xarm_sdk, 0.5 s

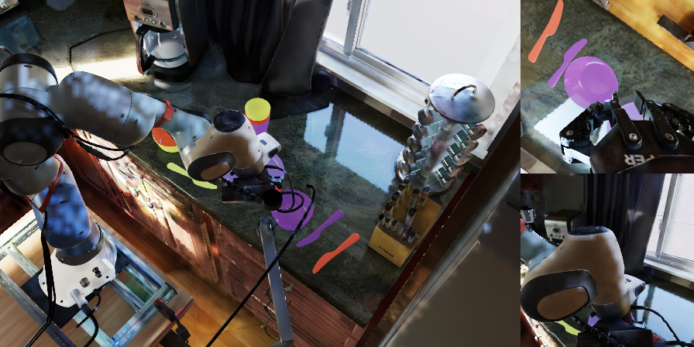R 397 -307 88, 15 -20 -97, -53 81 -24, 32. Camera -148 -750 1292, 42 35 -84, 65 -76 0
arm.set_servo_cartesian([396.5, -306.5, 87.6, -165.9, 0.9, -146.4])
arm.set_gripper_position(313)

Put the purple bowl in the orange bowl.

arm.set_servo_cartesian([400.2, -314.9, 89.5, -165.3, -0.1, -145.8])
